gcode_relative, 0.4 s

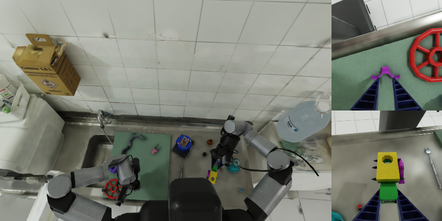R 262 -222 100, -64 33 -70, 31 94 16, 26. L 171 264 59, -24 9 -97, 34 94 1, 23. Camera 58 50 1170, 48 0 -88, -2 -100 -1

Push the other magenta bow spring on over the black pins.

T1 G91 G1 X0.0 Y0.0 Z0.0 A0.0 B0.0 C0.0 S0.0
T2 G91 G1 X-2.2 Y-0.1 Z-9.4 A0.0 B0.0 C0.0 S24.5
